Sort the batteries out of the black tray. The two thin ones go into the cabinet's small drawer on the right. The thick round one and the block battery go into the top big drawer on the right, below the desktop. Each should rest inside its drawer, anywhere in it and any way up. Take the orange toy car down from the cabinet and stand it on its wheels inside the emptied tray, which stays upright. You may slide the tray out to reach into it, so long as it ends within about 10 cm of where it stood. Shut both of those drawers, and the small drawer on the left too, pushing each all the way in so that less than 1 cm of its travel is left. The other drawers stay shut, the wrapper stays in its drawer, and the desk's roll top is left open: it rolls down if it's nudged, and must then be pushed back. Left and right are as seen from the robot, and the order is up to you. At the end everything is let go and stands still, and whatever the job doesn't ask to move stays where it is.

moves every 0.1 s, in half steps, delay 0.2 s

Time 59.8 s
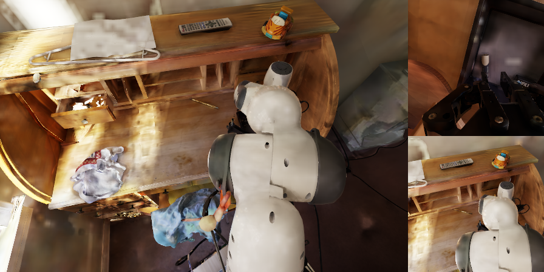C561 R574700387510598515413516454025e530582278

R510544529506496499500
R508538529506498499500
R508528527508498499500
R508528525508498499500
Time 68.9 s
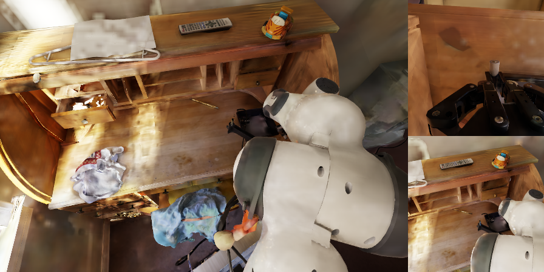C561 R594694355501599510403503476013e539567264

R519506422498508516490
R522512416498510516490
R516506431500508514490
R516512431500508516490
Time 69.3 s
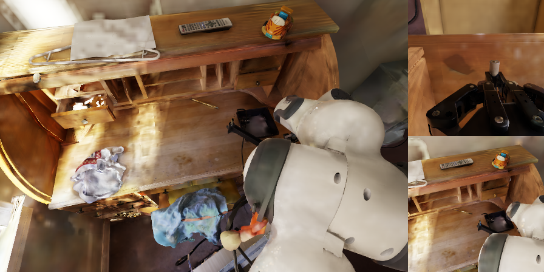C561 R600697345497600508402498482013e542566262

R515516429498510516490
R520522422499512518490
R515516437500510514490
R515526439500512514490
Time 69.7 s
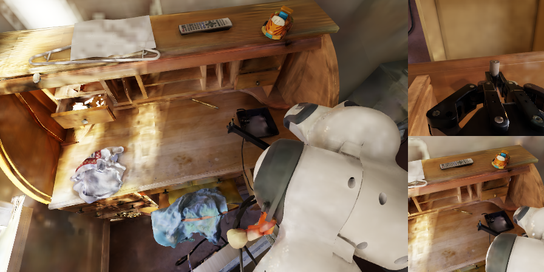C561 R605701335492600506401493489013e545566260

R513538441498514514490
R515552437496516515490
R511544452498510512490
R507558465498512510490
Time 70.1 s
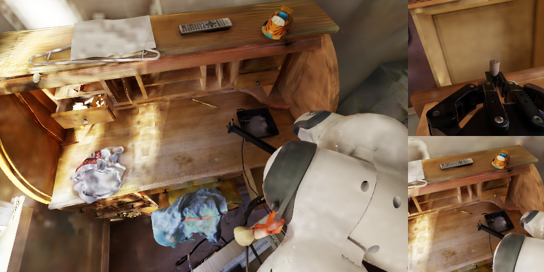C561 R608706325488599505401488498013e548567260

R502570475500514510490
R499584480499518508490
R500570490501514506490
R506578499503514504490
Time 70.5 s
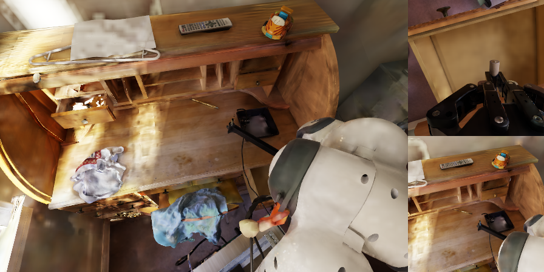C561 R609715319484599503401484506013e551571262

R510582511506516501490
R513592516506518499490
R513576516506514499490
R515580520508516499490
